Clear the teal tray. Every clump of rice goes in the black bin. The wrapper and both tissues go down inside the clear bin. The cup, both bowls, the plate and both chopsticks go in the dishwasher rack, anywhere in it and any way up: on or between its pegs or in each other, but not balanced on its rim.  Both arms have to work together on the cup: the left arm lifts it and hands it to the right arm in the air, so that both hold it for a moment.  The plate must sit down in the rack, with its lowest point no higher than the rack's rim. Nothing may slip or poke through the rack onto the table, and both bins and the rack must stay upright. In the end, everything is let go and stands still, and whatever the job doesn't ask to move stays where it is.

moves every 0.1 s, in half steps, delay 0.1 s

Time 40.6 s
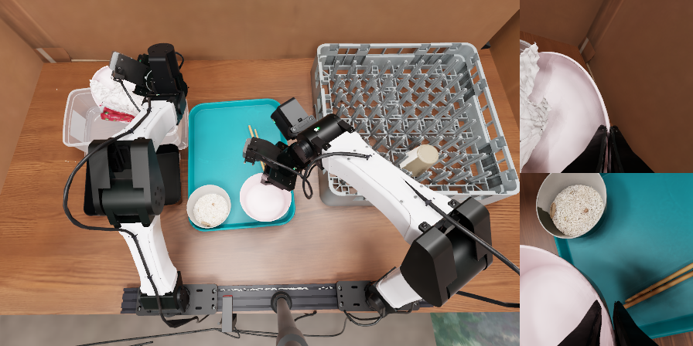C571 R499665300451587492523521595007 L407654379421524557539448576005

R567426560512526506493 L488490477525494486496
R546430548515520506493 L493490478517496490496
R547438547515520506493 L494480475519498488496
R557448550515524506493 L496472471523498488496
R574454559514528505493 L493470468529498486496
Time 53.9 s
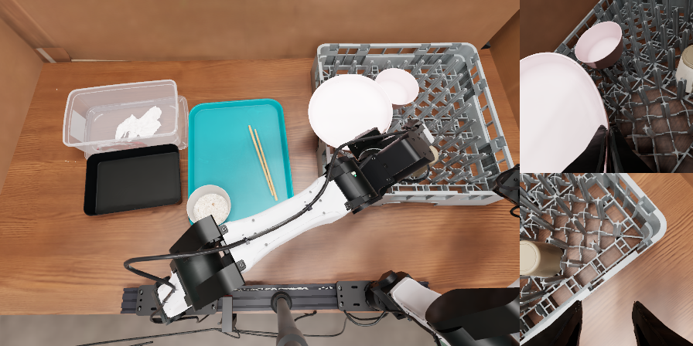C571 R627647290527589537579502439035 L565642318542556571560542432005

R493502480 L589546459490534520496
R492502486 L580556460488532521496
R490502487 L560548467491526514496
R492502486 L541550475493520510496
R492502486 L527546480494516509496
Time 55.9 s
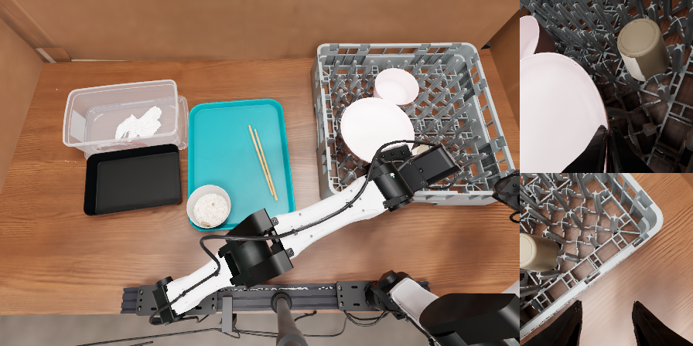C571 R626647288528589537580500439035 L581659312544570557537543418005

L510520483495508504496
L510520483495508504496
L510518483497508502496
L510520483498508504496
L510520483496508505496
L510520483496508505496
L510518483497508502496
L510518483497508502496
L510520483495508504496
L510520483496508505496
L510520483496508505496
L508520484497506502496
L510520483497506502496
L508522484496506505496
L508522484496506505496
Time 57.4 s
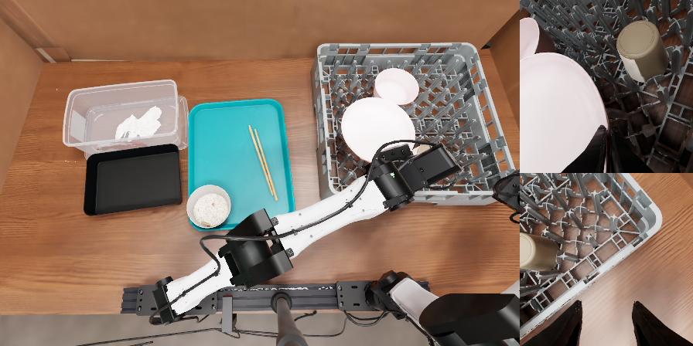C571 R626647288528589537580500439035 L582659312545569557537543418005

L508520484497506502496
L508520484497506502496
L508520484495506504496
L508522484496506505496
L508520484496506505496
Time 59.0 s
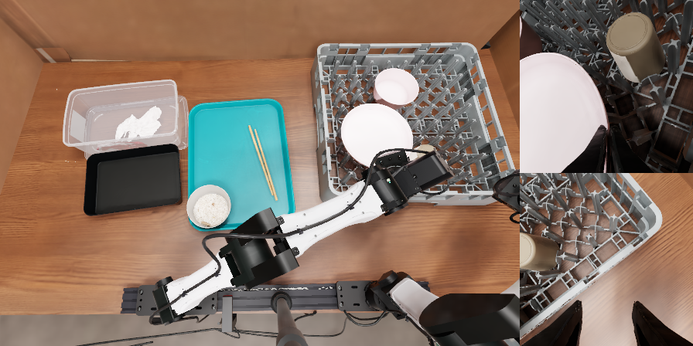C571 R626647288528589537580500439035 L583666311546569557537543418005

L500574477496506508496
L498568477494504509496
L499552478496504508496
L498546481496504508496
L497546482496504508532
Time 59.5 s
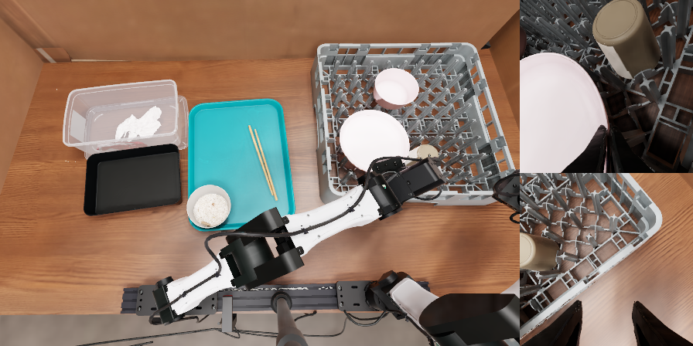C571 R626647288528589537580500439035 L584672310547568556537543418005

L495544484496504508532
L495544484494504509521
L494546482496504511500
L494544482494504509500
L494544482494504509500
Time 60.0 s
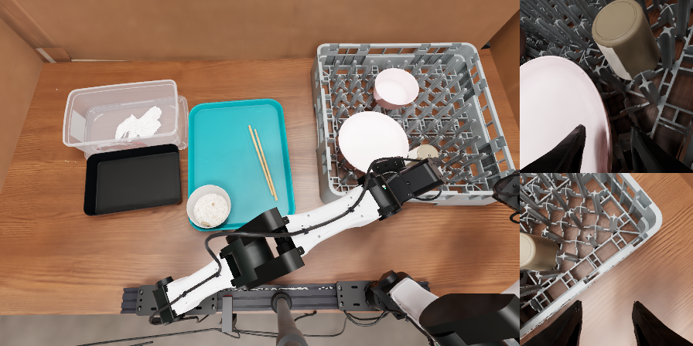C571 R626647288528589537580500439035 L584672310547568556537543418036

L494544482494504509500
L494544482494504509500
L498522481498504507500
L504494485498504501500
L508460477
L508434471
L519398468500502497500
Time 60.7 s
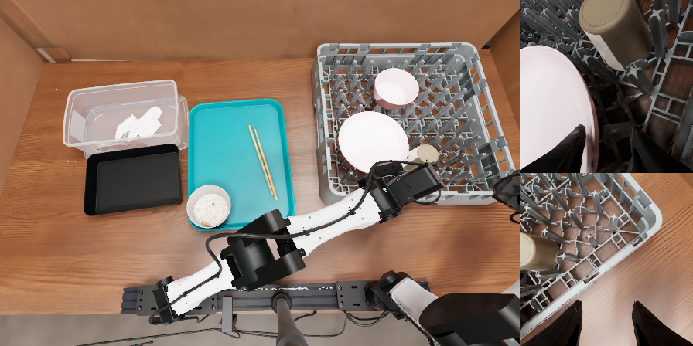C571 R626647288528589537580500439035 L583674307544571554534543416036

L523402478503500490500
L494420482502490486495
L452454479496482491495
L426450475496476491500
R489500508498498501500 L420436480497472482500
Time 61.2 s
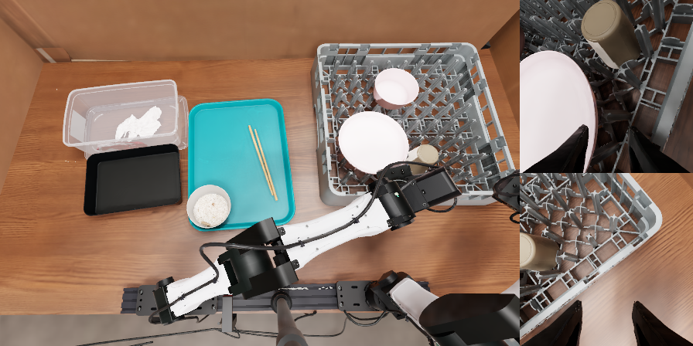C571 R626647288528589537580500439035 L580666302541573554535542416031

R478500517498494501500 L418434484499470478500
R470500523498492501500 L410452487499470478500
R473498520498494501500 L432470493498476484500
R459498528497490500500 L431478494498476487500
R444496542496486501500 L425478496498474484500
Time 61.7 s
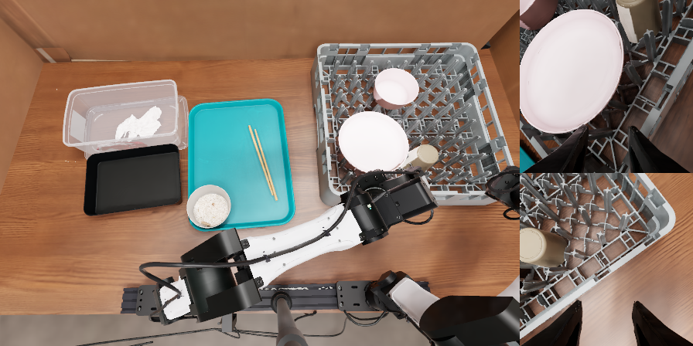C571 R622647290526589536582500443035 L565661298538571559550538422031

R429496553496480501500 L409476495497470482500
R450494540498488501500 L430468500498474484500
R453490540497488500500 L432468499500474483500
R447488547497486500500 L422476499500472483500
R437486559497482500500 L405482496498470484500
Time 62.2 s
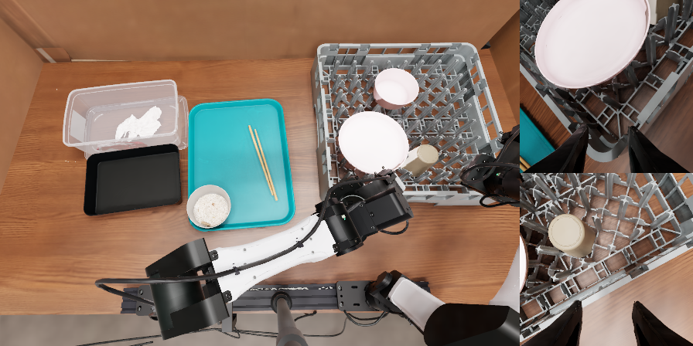C571 R610648297519591536589499454035 L552660295534570562561534428031

R457486549500488500500 L427476502498474484500
R455488546499488498500 L428476507500472483500
R447488549499486498500 L418482504498470484500
R431488559497482500500 L403488500496468485500
R450490547500488500500 L424482505499474486500
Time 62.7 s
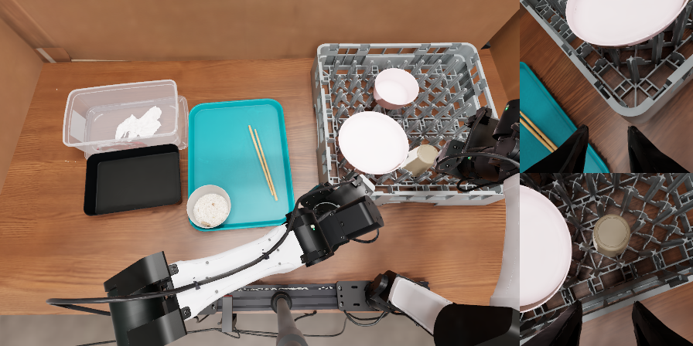C571 R597648305514593535594499467035 L537660293529570565573528437031

R449490543500490500500 L422484503499472486500
R441490544499488498500 L414490502498472487500
R427490552497484500500 L402494499496468485500
R447492542500488500500 L421490501498474487500
R446494538500490500500 L423492500498472487500
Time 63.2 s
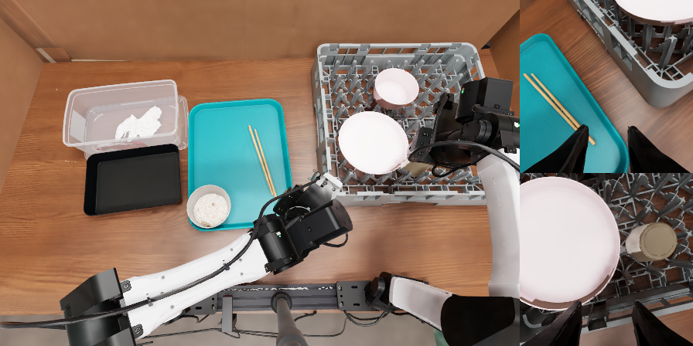C571 R584648312508594534598499479035 L522659292524569568583521448031

R436494538500488500500 L414496499497472490500
R418494544497484500500 L399498495496468488500
R439496535499490498500 L423494497499474488500
R440496533500492500500 L424494499499474488500
R433496530500492500500 L416500498497472490500
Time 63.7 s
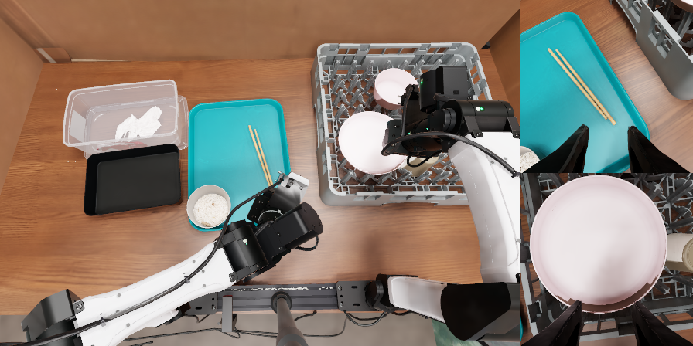C571 R571649317504595531599499489035 L508658290519569570591515460031

R415498533500488500500 L401502494496468488500
R434500529500490500500 L425498496499474488500
R435500523499492498500 L426500495497474490500
R430500523499492498500 L417504492496474491500
R412502523500488500500 L404506492496470488500
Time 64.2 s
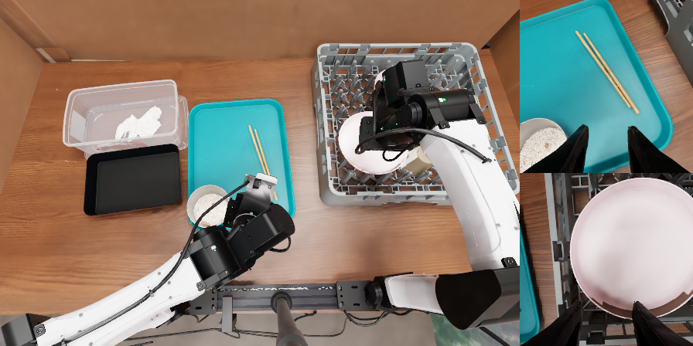C571 R557650320501596530600499498035 L493658289512570570596510474031

R433502520500492500500 L428502494497478490500
R433504517500494500500 L431506491494478489500
R425504516500494500500 L423510487493478490500
R410506513499492498500 L411512484493474488500
R430506513 L438508487494482489500
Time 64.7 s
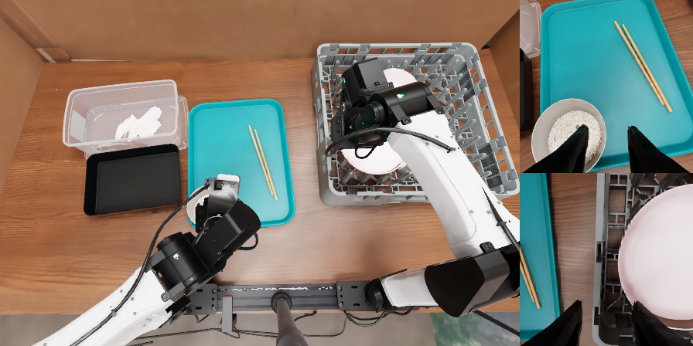C571 R540652321499596527600499508035 L474657288503570571600503493031

R431506511502496499500 L438510487493482488500
R427506512502494499500 L431512484492480489500
R410508510500492500500 L417518482490478490500
R427506509500494500500 L444512485493486490500
R427508509499494498500 L451518484493488490500
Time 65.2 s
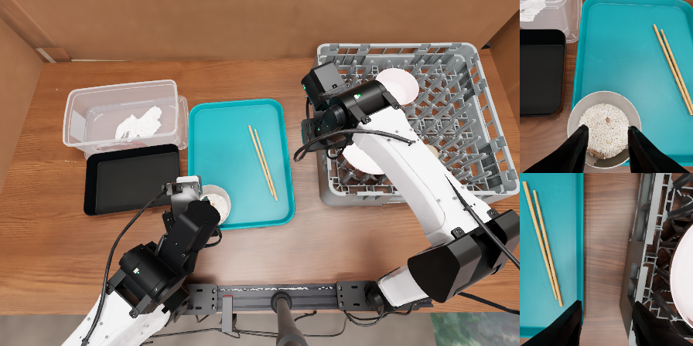C571 R528654320497597525599499513035 L460657287497571571600496509031

R423506510500494500500 L451530484490486490500
R406510511500492500500 L440532483489480488500
R426512505500494500500 L459526485490488490500
R430522507502494499500 L476536488492490489500
R429532508502494499500 L484546489492486489500
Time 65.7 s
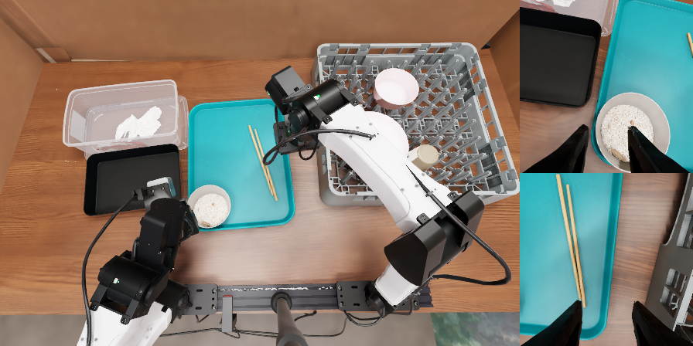C571 R514657320496597523598499519035 L449660285491573568596490524031

R420540510502492499500 L484552492492480486500
R432534509 L488536494495482486500
R453536510 L495536496496482488500
R467534512 L500536500496482488500
R476538511503500500500 L500540497494482489500
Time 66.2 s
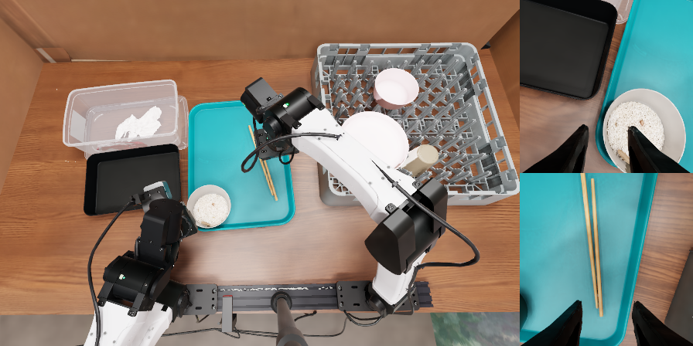C571 R503663320495597522597500523035 L446667285488576564593486534031

R484550499 L498534497496482491500
R485550496 L498528497498484494500
R485546494496498495500 L498522497499486496500
R486542495 L498520497498488497500
R485538496 L496520498498488497500
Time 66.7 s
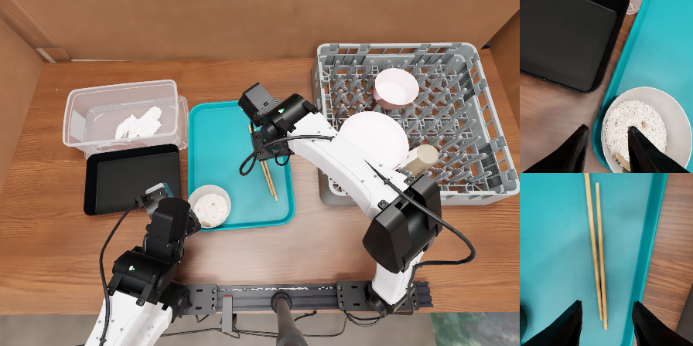C571 R502668321494597523597500523035 L447672285486578561589483542031

R486540498 L496520498498490497500
R486540495 L498520497498490497500
R489536496 L498516497499492498500
R489530496 L498512497
R489524496 L495508496
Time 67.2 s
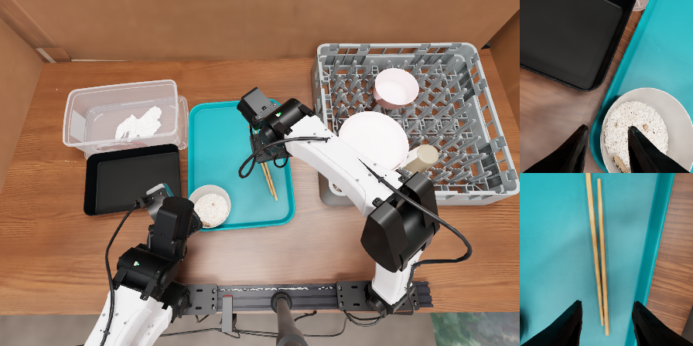C571 R501671321494597523597500524035 L447674285485579560587481546031

R489522496 L495508496
R490522497 L498508497
R489522498 L498508497
R489522498 L498506497
R489522498 L496508495
R489522498 L496508495
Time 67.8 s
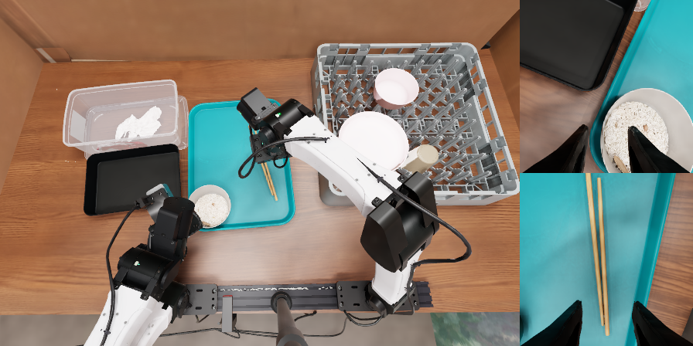C571 R501671321494597523597500524035 L447674285485579560586481547031

R489520498 L498506497
R492516499 L498506497
R494510499 L498506497
R494510499 L498506497
R494510499 L498506497
R494510499 L498506497
R494510499 L498506497
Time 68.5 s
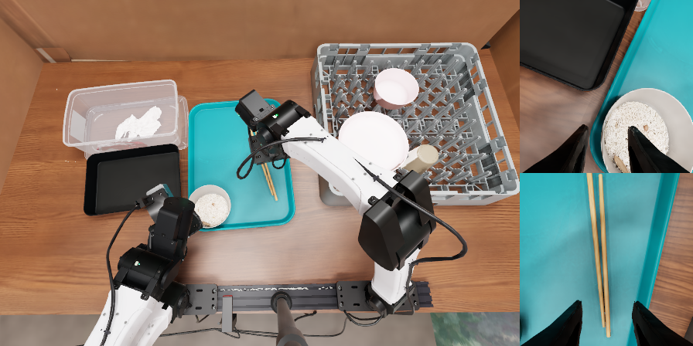C571 R500673321495597522597500524035 L447675285485579560586481547031

R494510499 L498504497
R497510500
R498508501
R498504501
hold
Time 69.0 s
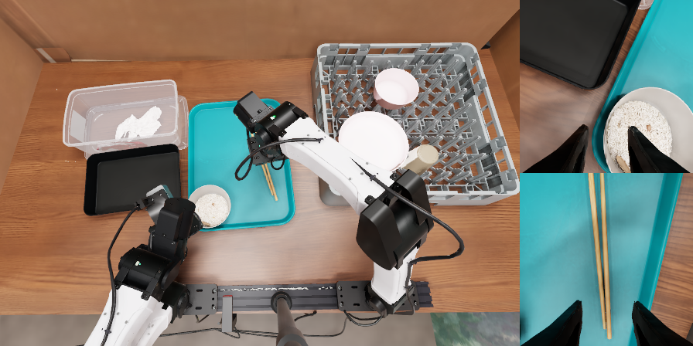C571 R500674321496597522597499524035 L446675285484579559586482548031

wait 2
R499518496500496500500 L500516503
R498534491500494500500 L501534504
R502560479499490498500 L502554503
R501570474499488498500 L503564500
R502558476499488498500 L503556498
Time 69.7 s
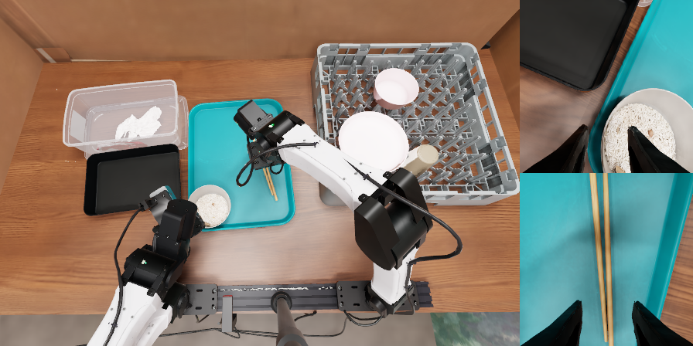C571 R499682320495597523597499525035 L447681286485577561586480547031

R502550483499490498500 L503550498
R501550492499492498500 L506548501
R502548493497494500500 L504542499
R504548492496494498500 L501536494
R502536493 L500518497
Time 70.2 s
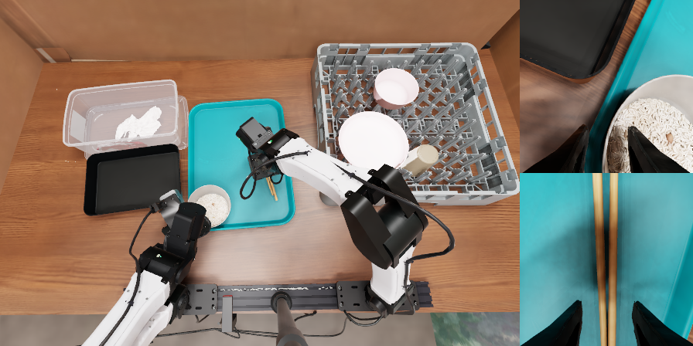C571 R499693318494597523596499529035 L448691287485578560586481547031

R502526496 L499508498
R502522496 L499504498500500500469
R502522496 L500502500500500500469
R502516496 L499502498498500501490
R504516492 L498504497496500501494
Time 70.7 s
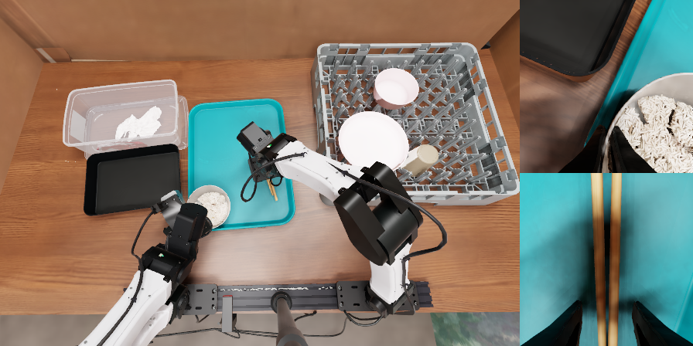C571 R499697318493597524596499529035 L448692287485578561586480547007

R506516491 L498504497497500502494
R506516491 L498504497497500502494
R506516491 L501486504502500499494
R506516491 L504466509506500498494
R506516491 L508440497502500499494
R506516491 L510418487498502501494
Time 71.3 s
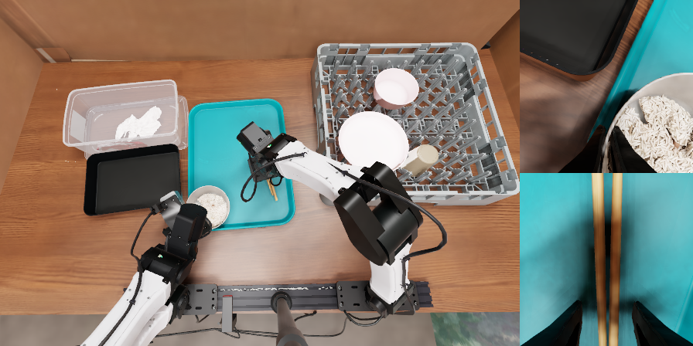C571 R499697318493597524596500529035 L448691286484579560586481548007

R506516491 L516414491
R506516491 L516398508511498494494
R506516491 L514388515511496494494
R506516491 L512382519511496494494
R506516491 L484402532512500493494
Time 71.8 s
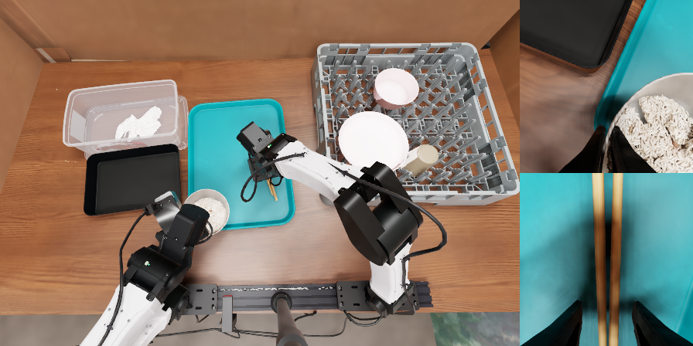C571 R499697318493597524595500530035 L449677281483581556587486547007

R507516492 L455426541511502494494
R506516491 L439444538506510498494
R506516491 L444458542504522499494
R506516491 L446464545506530498494
R506516491 L446474548506534498494
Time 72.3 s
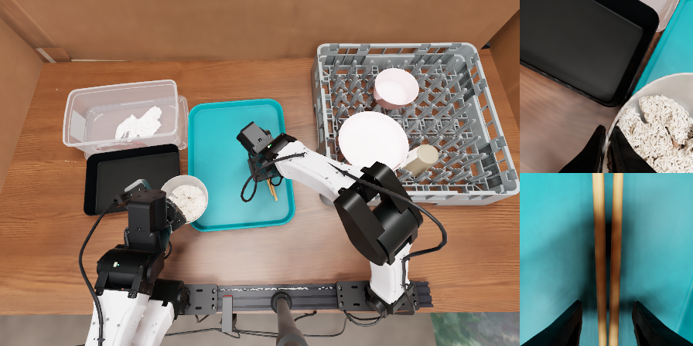C571 R499697318493597524595499530035 L436668286480580557583483553007

R506516491 L473474538506534498494
R506516491 L474472542506536498494
R506516491 L461466549510532497494
R506516491 L439466555512528499494
R506516491 L461468544512526499494
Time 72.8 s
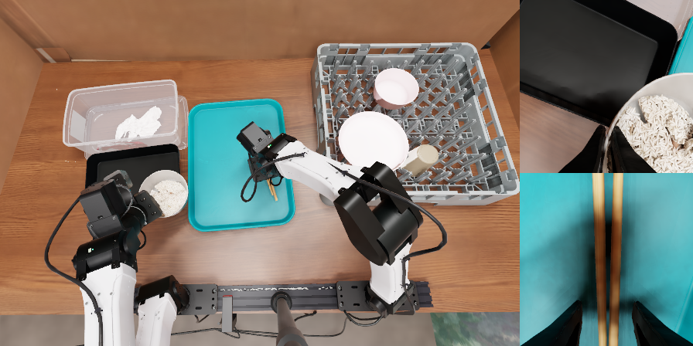C571 R499697318493597524595499530035 L424670291485582555587483547007

R506516491 L459466545513526500494
R506516491 L448462551516524501494
R506516491 L429462558516524501494
R506516491 L452464546514522502494
R506516491 L453468545514522502494
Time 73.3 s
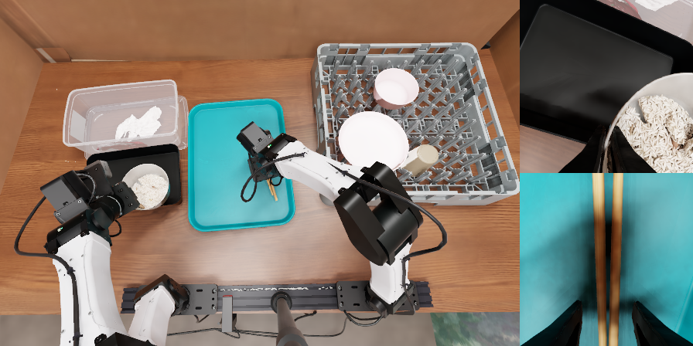C571 R499697318493597524595499530035 L412671296491583555589482542007

R506516491 L452468546517520502494
R506516491 L443468547516518501494
R506516491 L453470540514516502494
R506516491 L463474538514516502494
R506516491 L470478533514514502494
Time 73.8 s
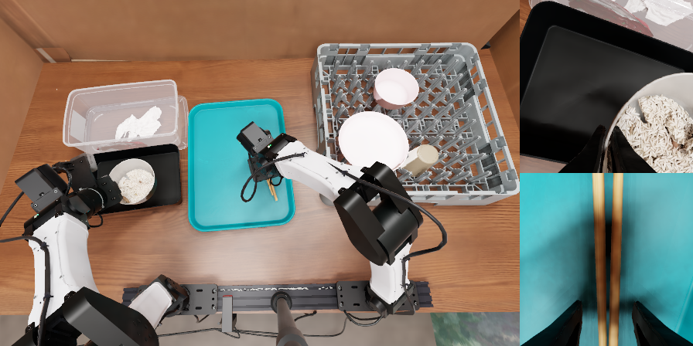C571 R499697318493597524595499530035 L403672300495583555591481536007

R506516491 L473480530514512502494
R506516491 L476478528514510502494
R506516491 L476476528514508502494
R506516491 L482474526514508502494
R506516491 L484476525514508502494
